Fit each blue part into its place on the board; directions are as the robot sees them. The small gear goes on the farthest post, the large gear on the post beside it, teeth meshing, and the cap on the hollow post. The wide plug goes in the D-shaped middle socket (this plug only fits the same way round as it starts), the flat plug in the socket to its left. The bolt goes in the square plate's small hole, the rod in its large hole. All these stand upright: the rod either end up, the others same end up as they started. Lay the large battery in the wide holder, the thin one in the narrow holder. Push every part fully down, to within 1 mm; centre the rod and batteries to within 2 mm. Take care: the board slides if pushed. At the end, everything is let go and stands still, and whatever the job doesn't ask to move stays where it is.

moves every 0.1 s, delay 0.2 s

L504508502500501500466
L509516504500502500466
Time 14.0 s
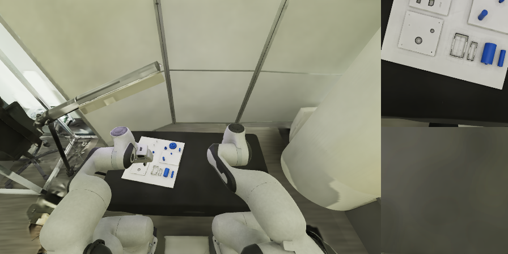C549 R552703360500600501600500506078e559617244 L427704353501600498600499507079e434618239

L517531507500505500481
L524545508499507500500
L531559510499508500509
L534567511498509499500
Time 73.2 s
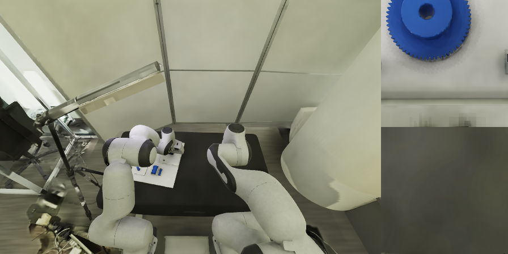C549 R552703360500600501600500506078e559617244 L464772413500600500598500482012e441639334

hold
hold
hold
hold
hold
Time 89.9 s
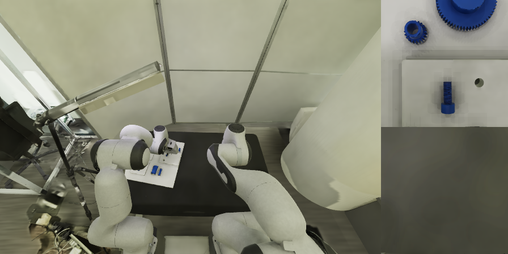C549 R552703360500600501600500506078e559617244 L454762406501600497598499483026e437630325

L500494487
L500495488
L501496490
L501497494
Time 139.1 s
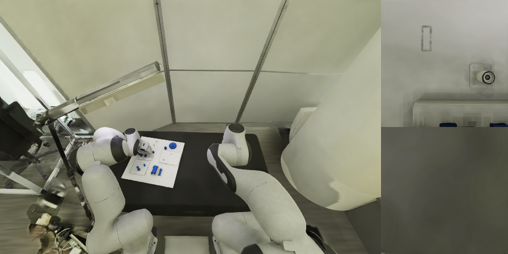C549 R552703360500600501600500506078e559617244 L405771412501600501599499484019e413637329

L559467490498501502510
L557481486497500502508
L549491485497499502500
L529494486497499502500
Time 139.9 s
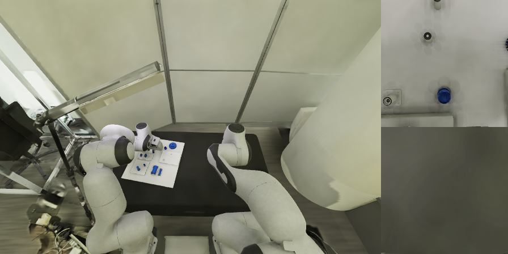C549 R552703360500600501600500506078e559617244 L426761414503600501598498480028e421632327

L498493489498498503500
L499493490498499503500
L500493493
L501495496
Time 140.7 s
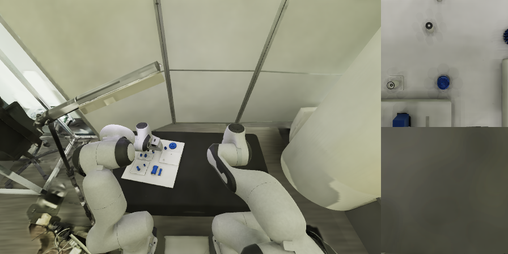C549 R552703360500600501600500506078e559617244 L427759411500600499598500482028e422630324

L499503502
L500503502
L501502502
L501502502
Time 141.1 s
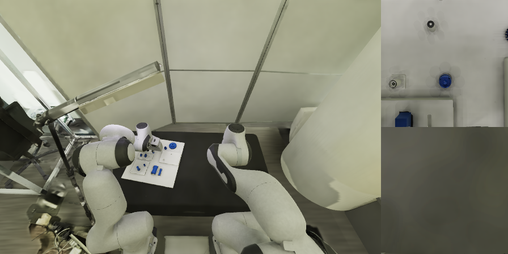C549 R552703360500600501600500506078e559617244 L426759411500600499598500482028e422630324

L501502502
L501502502
L501502502
L501502502
L500501503
L500501503
L500500503
L500500503
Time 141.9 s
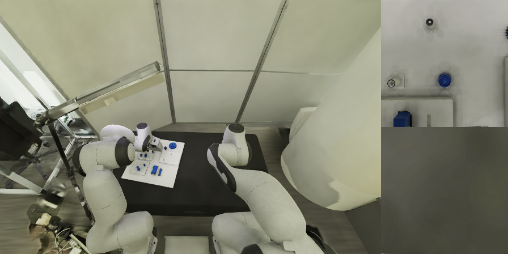C549 R552703360500600501600500506078e559617244 L426759411500600499598500482028e422630324

L500500502
hold
hold
hold
hold
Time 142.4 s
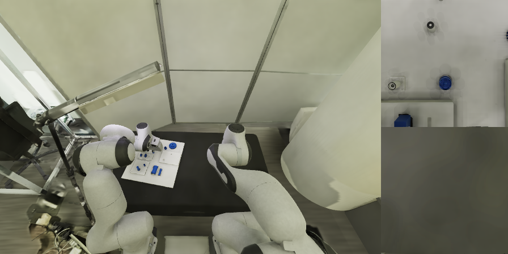C549 R552703360500600501600500506078e559617244 L426760411500600499598500482028e422631326

L502507507
L503514514
L504523517
L504527517
L504528515
L503525513
L502519512
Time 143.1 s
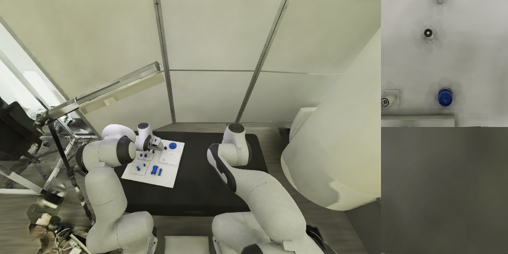C549 R552703360500600501600500506078e559617244 L427766415501600499598499482028e421635329

L501515509
L500512507
L499510505
L499510504
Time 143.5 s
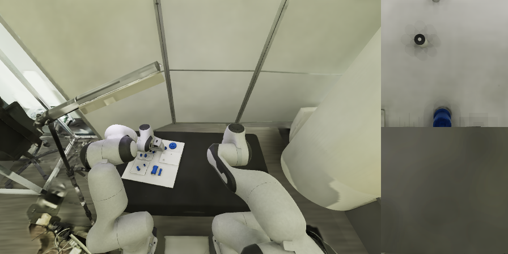C549 R552703360500600501600500506078e559617244 L428771417501600498598498482028e420639333

L499510503
L499509503
L499506503
L498504503
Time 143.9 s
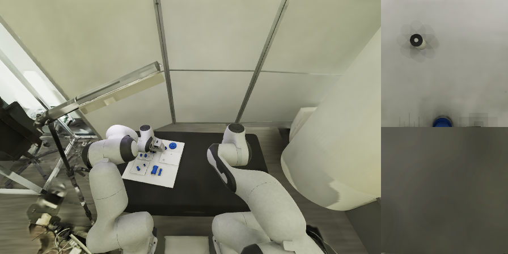C549 R552703360500600501600500506078e559617244 L428774417501600498598498482028e420641335

L498501502
L498500502
L499500502
L499500502
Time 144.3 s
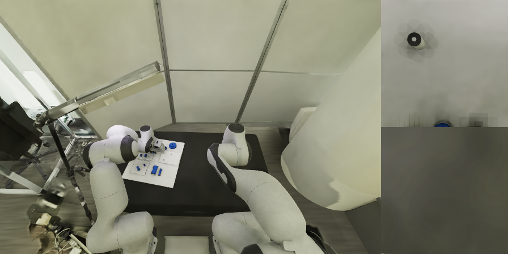C549 R552703360500600501600500506078e559617244 L428775418502600498598498482028e421642336

hold
hold
hold
hold
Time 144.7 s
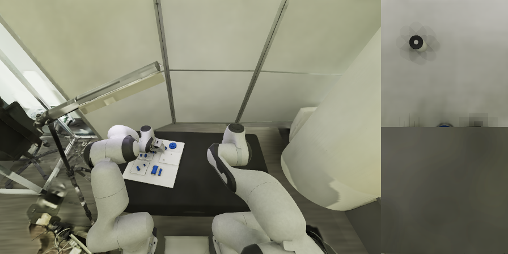C549 R552703360500600501600500506078e559617244 L428775418500600499598500482028e421642336

hold
hold
L500499499500500499472
L500499499500500499472
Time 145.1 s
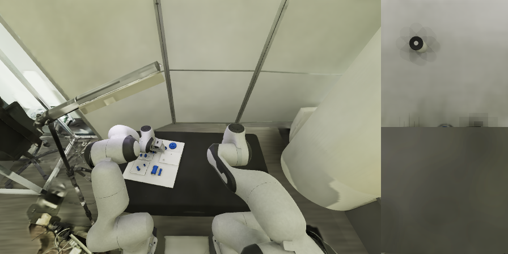C549 R552703360500600501600500506078e559617244 L427775418500600499598500482028e422642336

L500499499500500499486
L500499499500500499487
L500499499500500499487
L500499499500500499487
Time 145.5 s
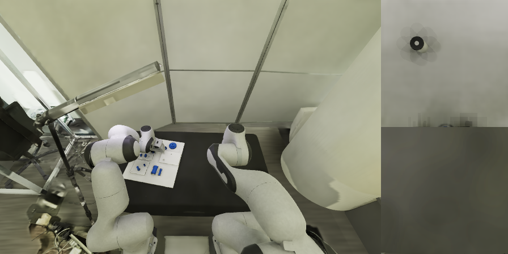C549 R552703360500600501600500506078e559617244 L427775418500600499598500482014e422642336

hold
hold
hold
hold
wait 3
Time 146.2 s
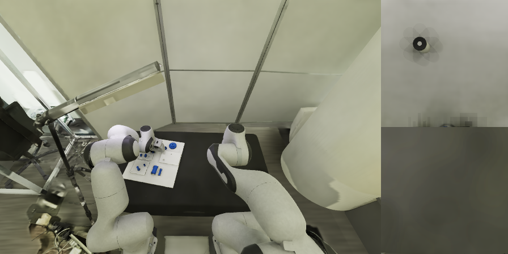C549 R552703360500600501600500506078e559617244 L427774418500600499598500482014e421642336

hold
hold
L500490499501500500490
L500481499
L497471499504499501490
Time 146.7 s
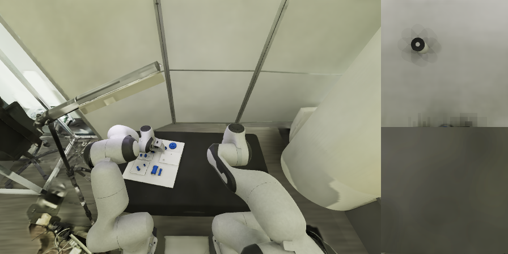C549 R552703360500600501600500506078e559617244 L427774418500600499598499482014e421641335

L494465498506499501490
L485468496508499501490
L478475494508499501490
L471486493508500501490
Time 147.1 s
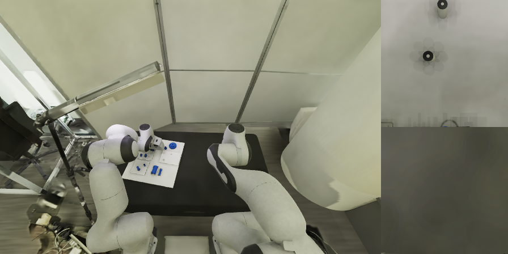C549 R552703360500600501600500506078e559617244 L426767420500600505598501482014e421638333

L468494493508500501490
L475499494506500501490
L481505494504500502490
L487508496
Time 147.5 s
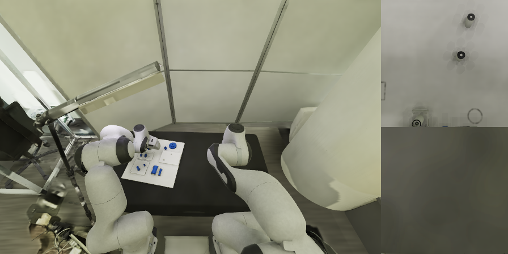C549 R552703360500600501600500506078e559617244 L418764419500599513598503483014e419635329

L490510498
L493509499
L495510502
L497512503
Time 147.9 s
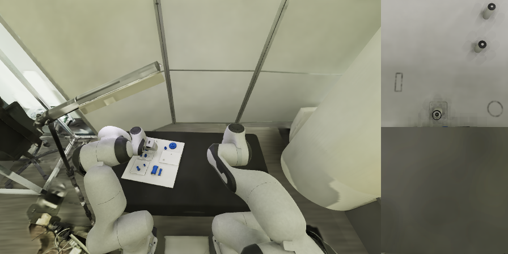C549 R552703360500600501600500506078e559617244 L414766418499599514599503483014e418636329

L497511504
L497510505
L497510506
L497509507
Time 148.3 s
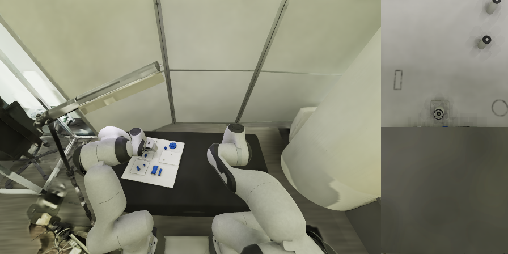C549 R552703360500600501600500506078e559617244 L414767417500599514599503484014e417636330

L497509508
L497509508
L497509509
L497508509
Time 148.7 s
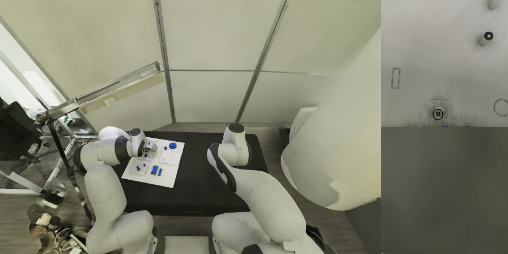C549 R552703360500600501600500506078e559617244 L414769417500599514599503484014e417637330

L497508510
L497507509
L497507509
L498506509
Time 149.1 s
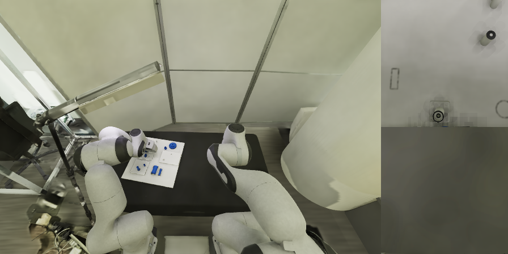C549 R552703360500600501600500506078e559617244 L414769417500599514599502484014e417638331

L498506508
L498505508
L498505508
L498505507
L499504506
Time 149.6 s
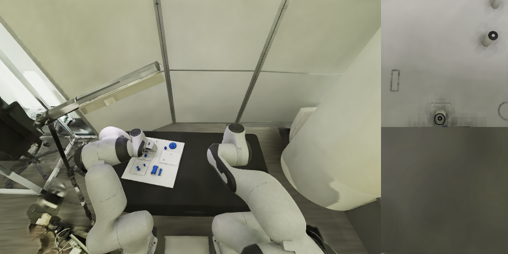C549 R552703360500600501600500506078e559617244 L414770418499599514598503483014e417638332

L500503503
L500503501
L500503499
L500503499
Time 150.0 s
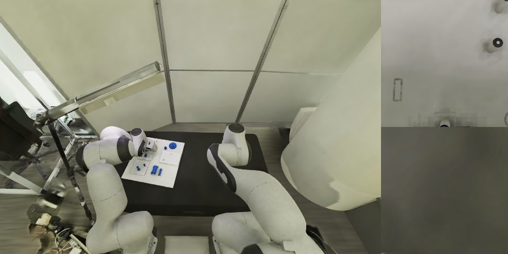C549 R552703360500600501600500506078e559617244 L413770420498599515598505482013e417639333

L500502498
L500501497
L500499497
L500499496
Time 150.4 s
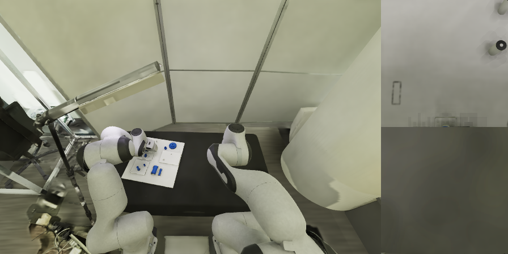C549 R552703360500600501600500506078e559617244 L413771420498599515598505482013e417640333

L500499496
L500499496
L500499496
L500498496
L500499496
L500499496
L500499496
L500499498
L500500499
L500501501
L500501502
L500502503
L499503505
L499503505
L499504505
L499505505
L499505506
L499507505498500499490
L499509505496500499490
L499510505495500499490
L500511505493500499490
L500511505493500498490
L500511505492500498490
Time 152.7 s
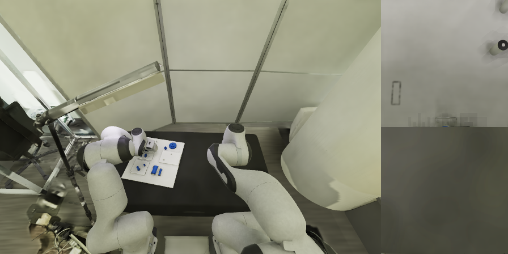C549 R552703360500600501600500506078e559617244 L413771420498599513598505482013e417640333

L500511505492500498490
L500510505492500497490
L500510504493500497490
L500510503494500496490
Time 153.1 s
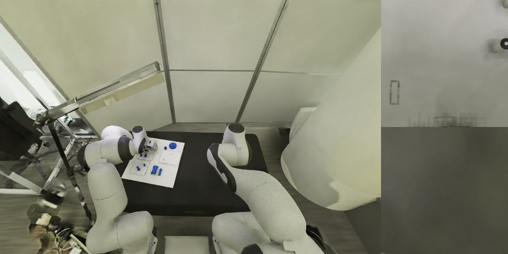C549 R552703360500600501600500506078e559617244 L413772420497600506598504482013e417641334

L500509502495500496490
L500509501495500496490
L500509501496500496490
L500509501496500496490
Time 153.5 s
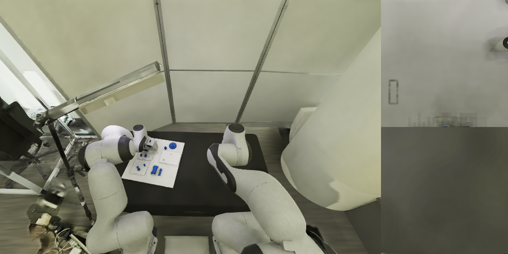C549 R552703360500600501600500506078e559617244 L413772420497600502598504482013e417641334

L500509501497500496490
L500509501497500496490
L500509501497500496490
L500509501498500496490
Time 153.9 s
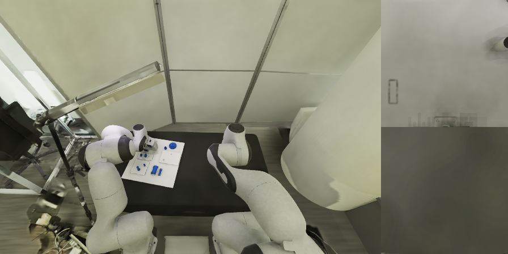C549 R552703360500600501600500506078e559617244 L413772420497600502598504482013e417641334

L500509501498500496490
L500509501498500496490
L500504501498500496490
L500500500498500496490
L500500500498500496490
L500499500498500496490
L500499500498500496514
L500499500498500496511
L500499500498501496511
L501498503499501496500
L503497505500501497500
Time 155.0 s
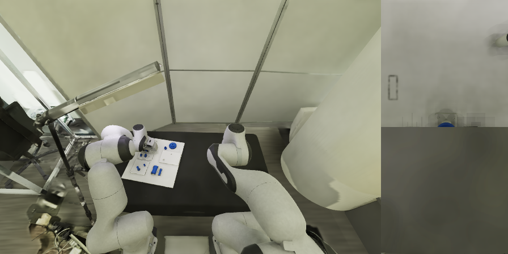C549 R552703360500600501600500506078e559617244 L413772419497600499598502483025e417641334

L503498506
L502498506
L501489505
L500480504
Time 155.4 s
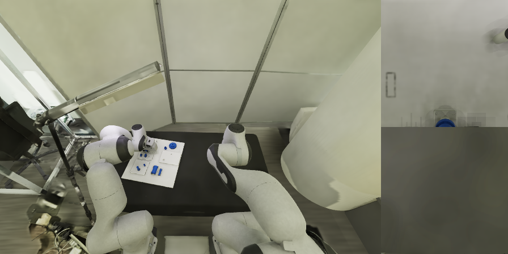C549 R552703360500600501600500506078e559617244 L413772419500600499598500482025e416641334

L505467502
L511455500
L531460498500500501511
L549471496500500501511
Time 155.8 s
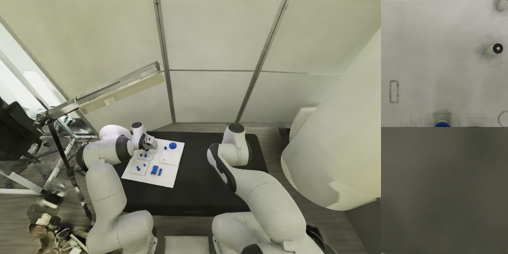C549 R552703360500600501600500506078e559617244 L415766421501600499598499482025e417639332

L563486493500499501509
L571498490
L567503490
L559504491500497502500
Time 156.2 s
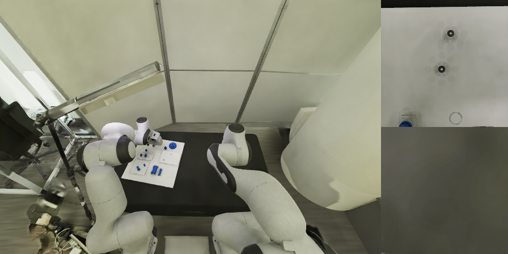C549 R552703360500600501600500506078e559617244 L431759423502600499598498480035e422636330

L543503493500497502500
L531503495501497502500
L515503497501497502500
L505503498501497502500
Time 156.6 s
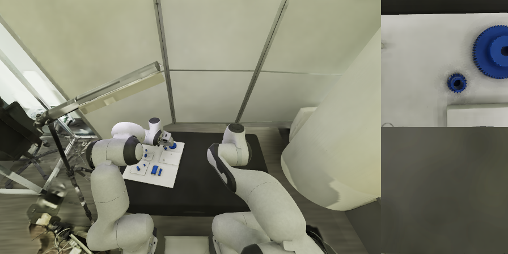C549 R552703360500600501600500506078e559617244 L448759421502600499598498480035e428636331

L499503498501498502500
L498503499501498502500
L498503499501498502500
L498503499
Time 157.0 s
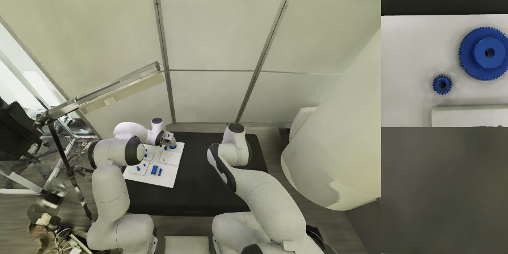C549 R552703360500600501600500506078e559617244 L450759421502600499598498481035e430636331

L498503499
L499503499
L500502499
hold
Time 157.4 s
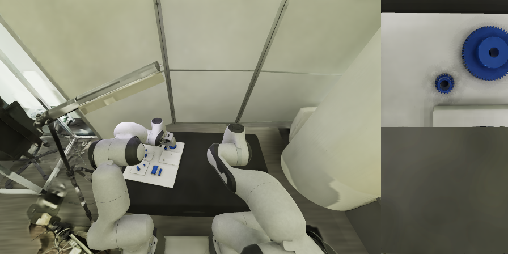C549 R552703360500600501600500506078e559617244 L449760421501600499598499482035e430636331

hold
hold
hold
hold
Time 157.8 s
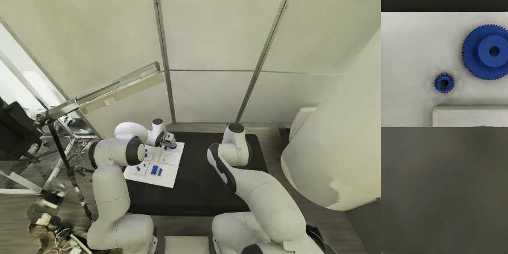C549 R552703360500600501600500506078e559617244 L449760421500600500598500482035e430636331

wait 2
L502507507
L503514514
L504523518
L505527521
L505528520
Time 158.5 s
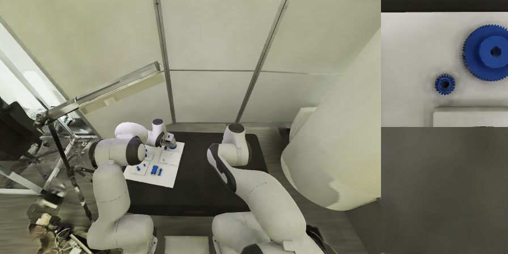C549 R552703360500600501600500506078e559617244 L449762422500600500598500482035e430637333

L504526519
L503520517
L502516515
L502513513
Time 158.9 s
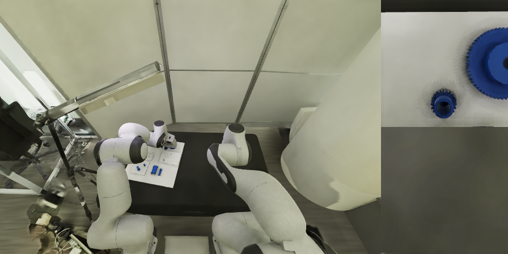C549 R552703360500600501600500506078e559617244 L450769424500600499598500482035e431642337

L502512511
L502511509
L501512509
L501510508
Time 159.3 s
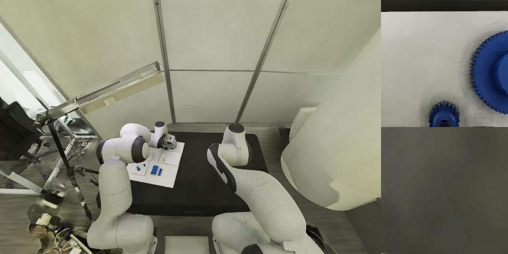C549 R552703360500600501600500506078e559617244 L450772426500600499598500482035e431645339

L501507509
L501505508
L501502508
L501502508
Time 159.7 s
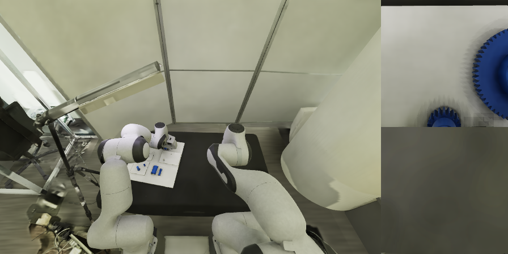C549 R552703360500600501600500506078e559617244 L450775426500600499598500482035e431646340

L501501508
L501502507
L501502504
L500502502
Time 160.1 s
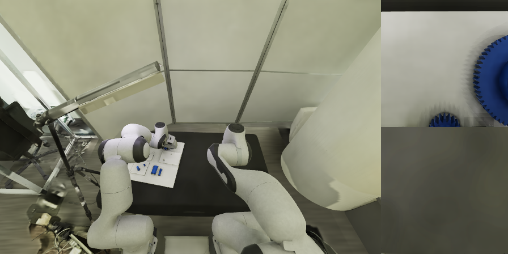C549 R552703360500600501600500506078e559617244 L451775427500600500598500482035e431647340

hold
hold
L499498498
L500498498
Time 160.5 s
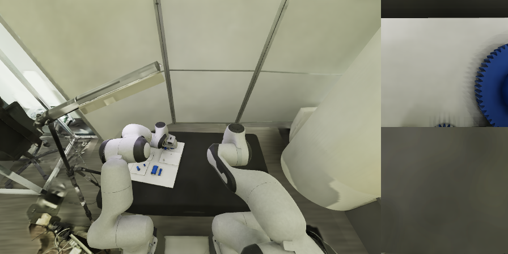C549 R552703360500600501600500506078e559617244 L451775428501600500598500482035e431648341

L500498498
L500498498499500500471
L500498499499500500471
L500498499500500500484
L500498499500500500486
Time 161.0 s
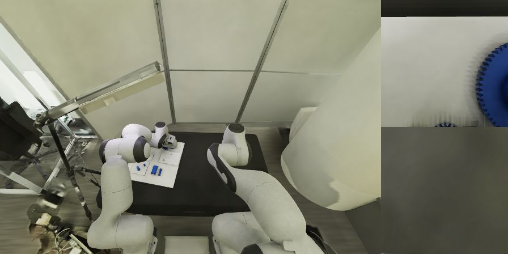C549 R552703360500600501600500506078e559617244 L451775428500600500598500482021e431648341

L500499499500500500486
L500499499500500500486
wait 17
L500490499
L500481500
L494469504502500500490
L489460508504500499490
L477468513505500499490
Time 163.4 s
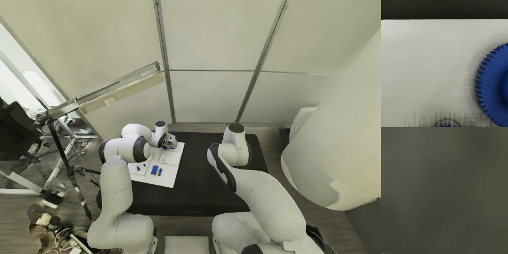C549 R552703360500600501600500506078e559617244 L450772428499600500598501482021e431646340

L465479517505500499490
L462492518504501498490
L461502520503501498490
L465507522503501498490
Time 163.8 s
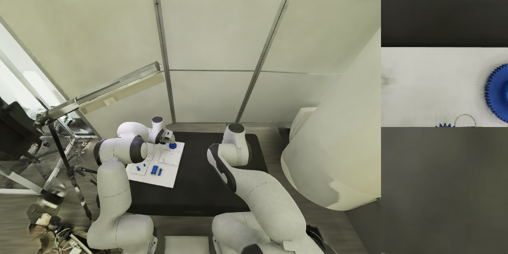C549 R552703360500600501600500506078e559617244 L443762432498600505599502483021e429642337

L472508524504502498490
L480515524503502498490
L487520522503502497490
L492522519503502497490
